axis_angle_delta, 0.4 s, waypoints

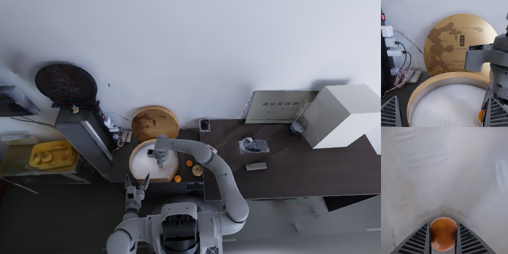R 467 140 47, 4 13 -99, 97 -25 0, 35. L 340 261 220, 93 0 -36, 0 -100 -2, 119. Camera -110 -36 1457, 53 -3 -84, -6 -100 0

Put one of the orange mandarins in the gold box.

right position: 0.2 0.1 -0.7; rotation: 0.50 -0.81 0.30 0.3; gripper: 5.9
